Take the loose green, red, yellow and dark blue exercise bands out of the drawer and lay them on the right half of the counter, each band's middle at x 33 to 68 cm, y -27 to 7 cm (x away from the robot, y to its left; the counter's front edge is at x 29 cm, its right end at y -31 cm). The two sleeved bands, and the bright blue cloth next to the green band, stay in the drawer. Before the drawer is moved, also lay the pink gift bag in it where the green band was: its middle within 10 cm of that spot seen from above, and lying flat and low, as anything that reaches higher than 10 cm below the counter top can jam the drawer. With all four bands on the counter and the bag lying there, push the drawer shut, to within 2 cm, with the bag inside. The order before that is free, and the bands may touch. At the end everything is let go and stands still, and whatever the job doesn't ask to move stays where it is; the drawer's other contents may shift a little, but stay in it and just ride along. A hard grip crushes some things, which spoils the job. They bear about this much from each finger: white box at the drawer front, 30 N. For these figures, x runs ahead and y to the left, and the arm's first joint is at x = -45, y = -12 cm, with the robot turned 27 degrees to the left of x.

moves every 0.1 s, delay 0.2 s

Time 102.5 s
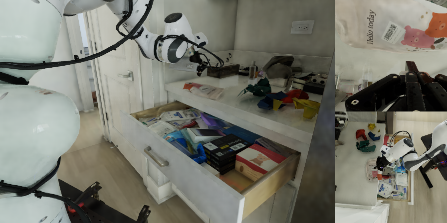C522 R541553503538573557418498557000e455474377

R495499512502496497500
R495499512501496497500
R496499511501496497500
R498498510501496497500
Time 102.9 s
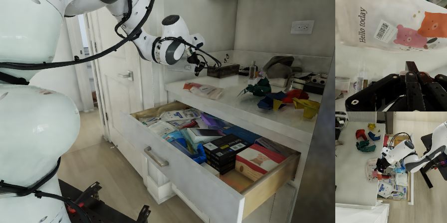C522 R539553505538571559417498556000e455474378

R500497509501497497500
R501497508501497497500
R502497507501497498500
R502498507501497498500
